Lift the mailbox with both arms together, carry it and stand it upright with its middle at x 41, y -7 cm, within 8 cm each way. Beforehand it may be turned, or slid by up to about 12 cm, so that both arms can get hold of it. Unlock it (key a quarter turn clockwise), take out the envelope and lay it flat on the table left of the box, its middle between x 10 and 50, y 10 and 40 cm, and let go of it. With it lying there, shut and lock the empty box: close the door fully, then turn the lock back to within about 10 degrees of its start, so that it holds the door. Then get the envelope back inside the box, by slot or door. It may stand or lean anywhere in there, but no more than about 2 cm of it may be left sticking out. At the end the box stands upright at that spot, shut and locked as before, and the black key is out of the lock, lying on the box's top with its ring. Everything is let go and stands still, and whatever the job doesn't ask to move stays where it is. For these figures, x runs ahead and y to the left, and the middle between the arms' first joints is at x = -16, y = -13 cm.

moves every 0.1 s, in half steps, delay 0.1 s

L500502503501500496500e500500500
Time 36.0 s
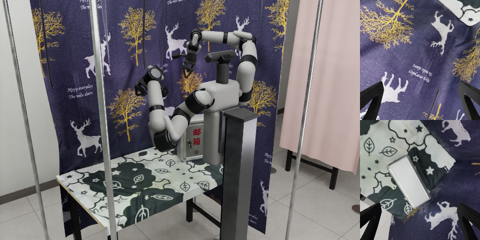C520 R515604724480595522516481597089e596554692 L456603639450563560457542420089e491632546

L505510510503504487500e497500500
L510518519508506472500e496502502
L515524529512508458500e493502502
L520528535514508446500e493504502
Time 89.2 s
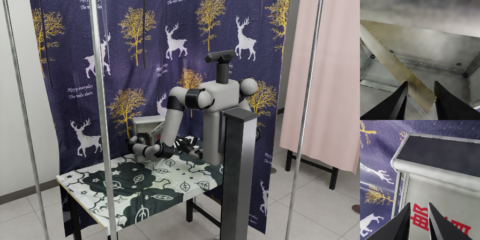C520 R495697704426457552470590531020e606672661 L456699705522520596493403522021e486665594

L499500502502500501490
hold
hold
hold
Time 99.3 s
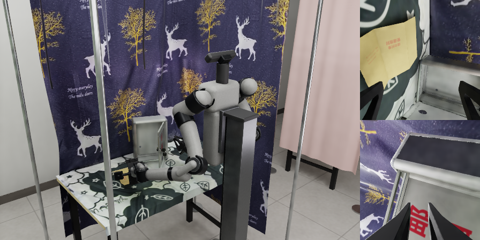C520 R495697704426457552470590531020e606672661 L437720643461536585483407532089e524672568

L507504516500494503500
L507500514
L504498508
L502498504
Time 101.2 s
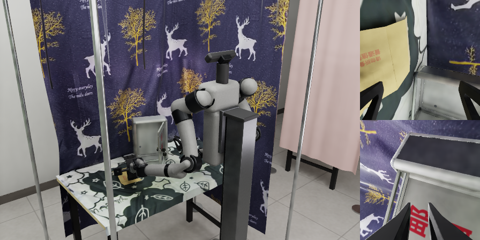C520 R495697704426457552470590531020e606672661 L430723659455536582483407531089e517675579

L482514527e471498512
L483510517e472496505
L484512510
L488514505
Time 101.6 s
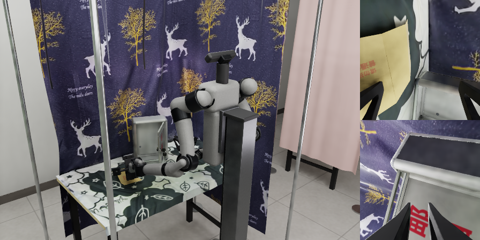C520 R495697704426457552470590531020e606672661 L427726663454536581482407532089e513676582

L495510506
L495512503
L496516499
L496516499
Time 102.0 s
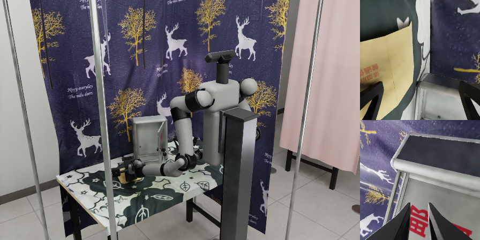C520 R495697704426457552470590531020e606672661 L426728664454536581482407531089e512675583

L497518497
L497518497
L498512496
L498508496
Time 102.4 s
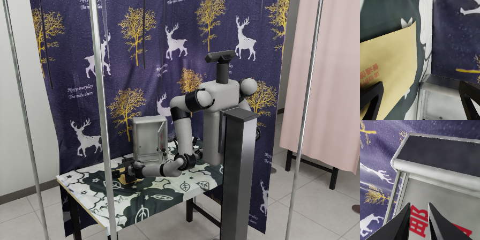C520 R495697704426457552470590531020e606672661 L426730665454535582483406531089e511675584

L498506496
L498506496
L500506494
L498506496
L498504496
L500504497
hold
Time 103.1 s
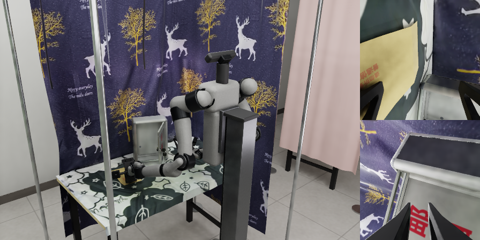C520 R495697704426457552470590531020e606672661 L425731664454536581482407531089e510675584

hold
L500504500
L500506500
L500506500
L500506500
L500508500
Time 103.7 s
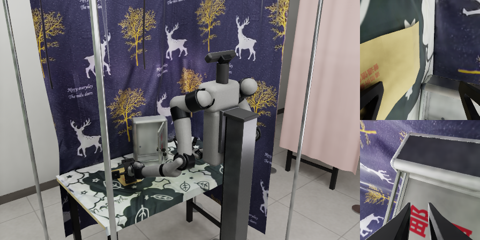C520 R495697704426457552470590531020e606672661 L425731664454536581483407531089e510675584

L500508500
L503510500
L500500500
hold
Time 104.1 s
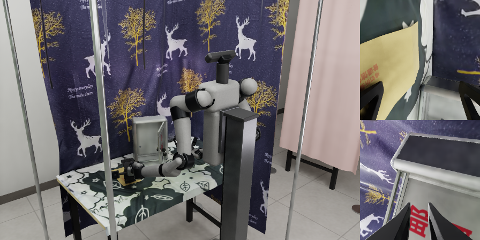C520 R495697704426457552470590531020e606672661 L424731665454535582483406531089e509675585

hold
hold
hold
R485508496500500497500e485500511
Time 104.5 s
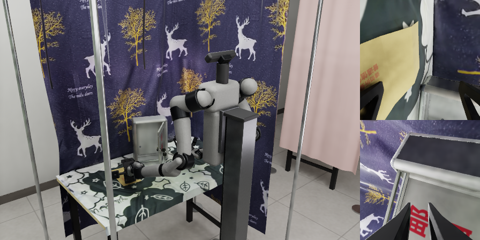C520 R495697704426457552470590531020e605672662 L424731665454536581483407531089e509675585

R452524486496494492500e461498537
R427534481497490485500e440492562
R437518494500492487500e445490556
R468498510502496494500e474492531
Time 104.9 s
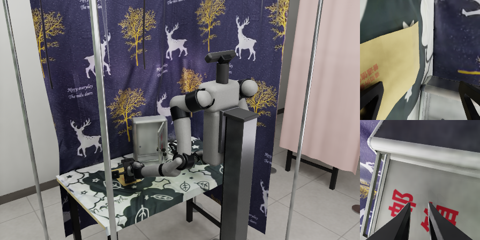C520 R487703699420465549475593527020e599671667 L424731665454536581483407532089e509675585

R492498509
hold
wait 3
R481512492496504492500 L501480498502500501500
R459520484494508485500 L501458498
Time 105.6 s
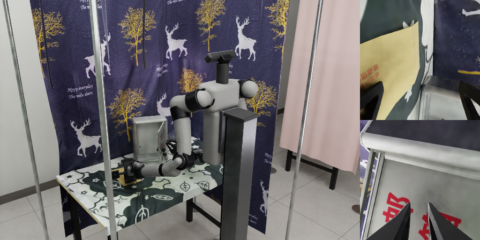C520 R484704701419467548478593528020e595671670 L425731665454536581483407532089e510675584

R441508479496512489500 L501448498502502504500
R435496487498516496500 L497446503501504508500
R435492500499518502500 L503456505497510513496
R434492504499518502500 L505462507496516517500
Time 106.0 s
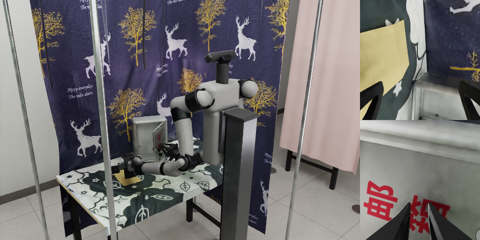C520 R474707698422474556488596527020e585673666 L426723665455535582487406533089e512675582

R436490520500518503500 L504470511493522523491
R438490524500518503500 L506472515492524528494
R447488529503516503500 L507472519491526529491
R451484530503512503500 L512470526491528529494
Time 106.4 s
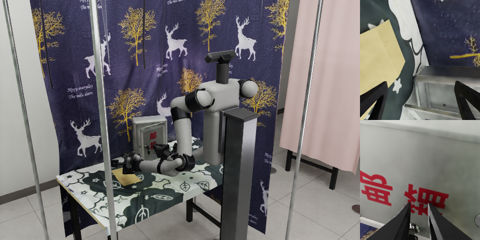C520 R463709700429476566492596526020e569673661 L427719665461535585506409540077e509673577

R463486532503508503500 L510472522491528529491
R472488526502506504500 L510470522491528529495
R482494521 L511470525491530529492
R486498517 L509468526494530529495
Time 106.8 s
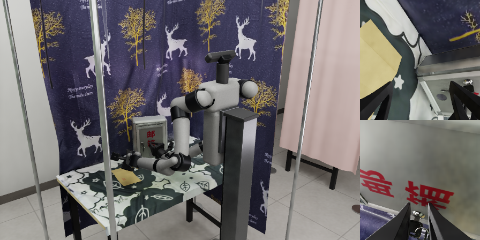C520 R457708706433476570494596527020e559670660 L430716668470536588530416545066e504670573

R495496512 L508468525494528529491
R502494507 L509468523491528529494
R520494501 L511468525491528529491
R534492497 L506466524493528530495
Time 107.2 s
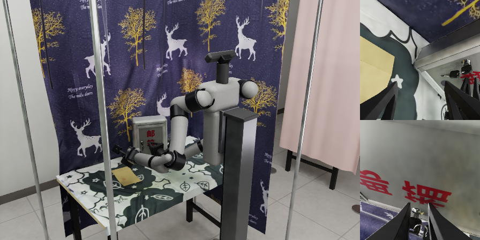C520 R457708707433475570492596527020e558670661 L432712671480538590554427543054e498666569

R552498497 L509468523494528529492
R564506496 L512470523493528530494
R543506499 L520472530491524532492
R516506500 L526474535491520532500
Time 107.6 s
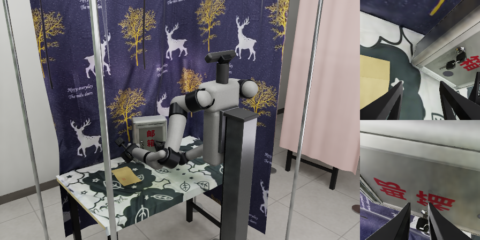C520 R466707707433474570492596528020e568673661 L434709674488542590574444536042e492662567

L538478542490516533495
R496496502 L539482543489510535500
R496496502 L544482545491508532500
R497496500 L533484538494506529500
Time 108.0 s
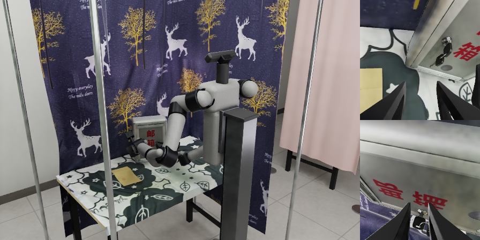C520 R467708707433474570492596528020e570673661 L442707681486548587588466533036e491661567

L524484533495506525500
L512484523498504514500
L512482520499504510495
L512488520498502512495
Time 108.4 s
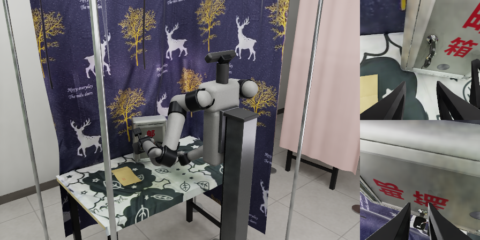C520 R467707707433474570492596528020e570673661 L447707685482550585593480531035e490661569

L518488523498504512500
L511490517499504510500
L510488516499504510500
L511488517498502509500
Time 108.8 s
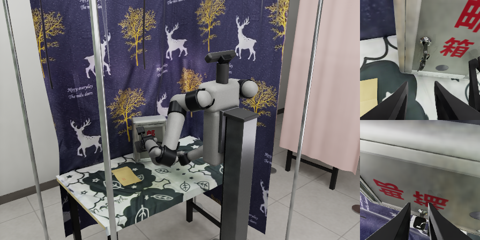C520 R467707707433474570492596528020e570673661 L449706687480550584594487530031e490661570

L513486519498502509500
L507486516501502508500
L504490511
L501492508
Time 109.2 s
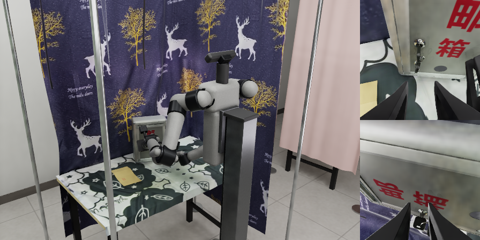C520 R467707707433474570492596528020e570673661 L451706689478551583595493530031e490662571

L501490508
L501490508
L501492508
L500492506
L500496503
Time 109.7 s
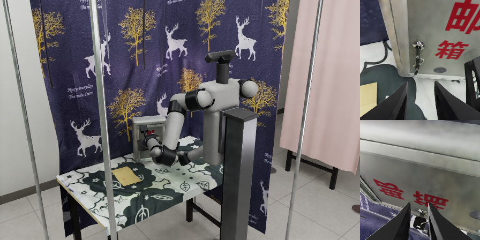C520 R467707707433474570492596528020e570673661 L451705689477550583595493530031e489662571

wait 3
L491506516502504501500
L483512530504508501500
L483510523
L486508520
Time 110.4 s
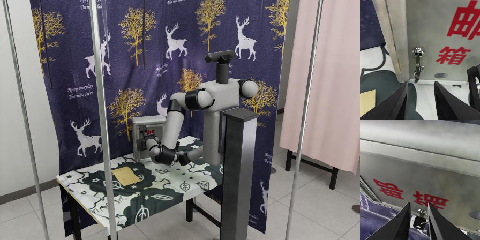C520 R467707707433474570492596528020e570673661 L449706693480548585596493527031e488662574

L493510523503504500500
L492512519
L493510515
L496508515
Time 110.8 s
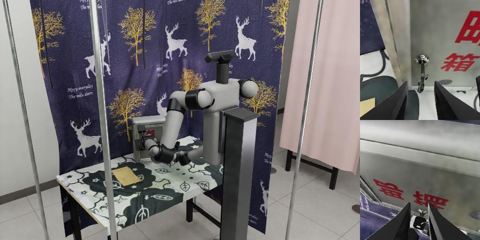C520 R467707707433474570492596528020e570673661 L447708697481547586597493525031e487663578

L497508513
L498506509
L499506510
L498510512
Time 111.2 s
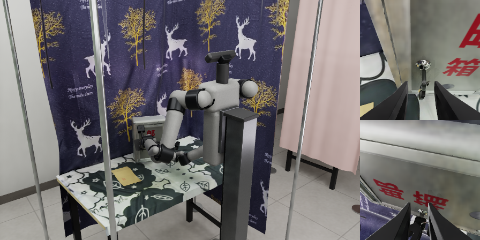C520 R467707707433474570492596528020e570673661 L446709699481547586597493525031e487663581

L500512513
L501506508
L502502504500502500470
L500502500500502500470
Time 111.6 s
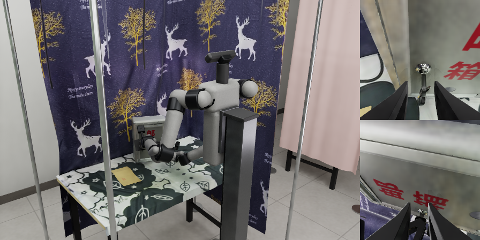C520 R467707707433474570492596528020e570673661 L446710701481547586597493525023e487664583

L501504498500502500485
L498506496
L500506497
L500504497
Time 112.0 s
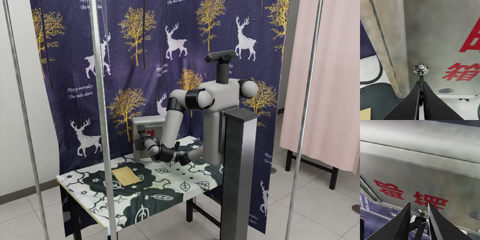C520 R467707707433474570492596528020e570673661 L446709701481546587597493524004e487664583

L500504497
L500504497
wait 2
L500502503503500484497
L499502504507500467497
L500504503507500461497
L500504503508500462497
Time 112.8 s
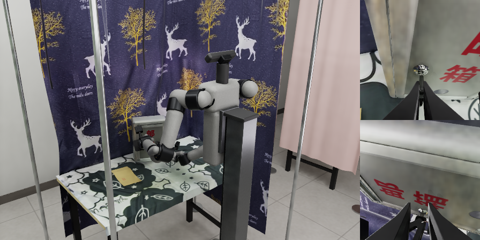C520 R467707707433474570492596528020e570673661 L446709702489545588595479523004e487664584

L500504503508498462497
L502504501508498462497
L500504500508500462497
L500504500508500462497
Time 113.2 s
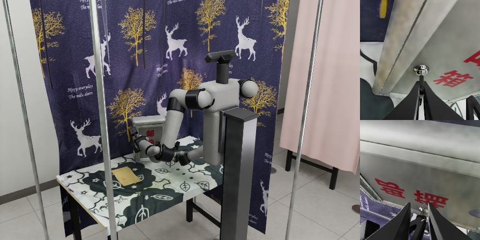C520 R467707707433474570492596528020e570673661 L446709703500540591586453521004e487665586

L500504500507500464497
L500502500507498464497
L500502500508498462497
L500500500508500462497
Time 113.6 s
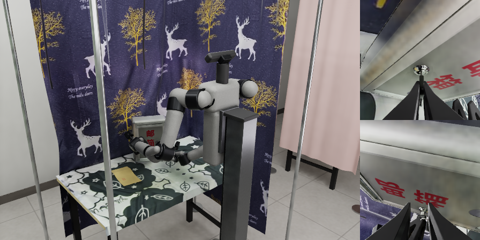C520 R467707707433474570492596528020e570673661 L447709703510533594570431517004e487665589

R499500502494500498515 L500502500508500462497
R496502502488500495515 L498502499507500464497
R494496500487500497522 L497500500507500464497
R498498506485500496515 L498502499507500464497
